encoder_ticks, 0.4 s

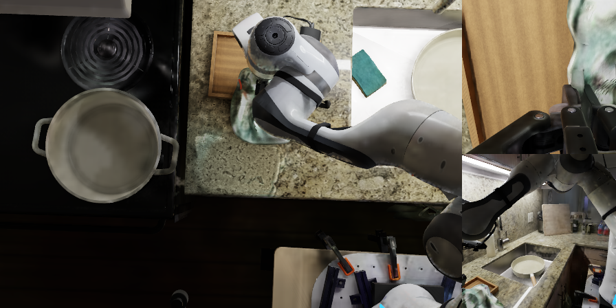R joints -1 36 42 -100 -30 126 -29, 547 380 85, 3 -1 -100, -99 12 -3, 9. Camera 265 449 1400, 7 0 -100, 4 -100 0
2039,2457,2525,915,1705,3486,1720,9

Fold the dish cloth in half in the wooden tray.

2106,2562,2462,1124,1650,3454,1669,0
